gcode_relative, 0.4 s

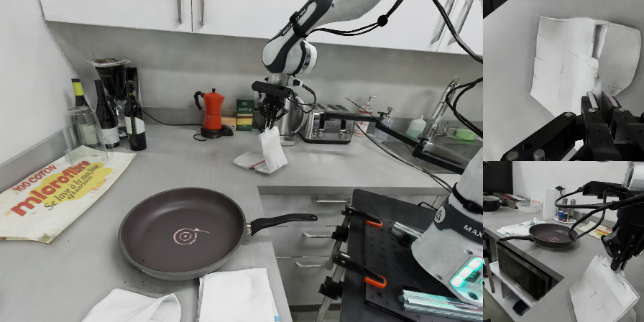R 550 -364 179, 7 2 -100, 100 -6 7, 9. Camera 273 515 482, 36 -82 -46, -90 -43 7

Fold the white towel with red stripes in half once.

G91 G1 X39.0 Y-1.0 Z-55.0 A0.4 B5.2 C4.0 S0.3
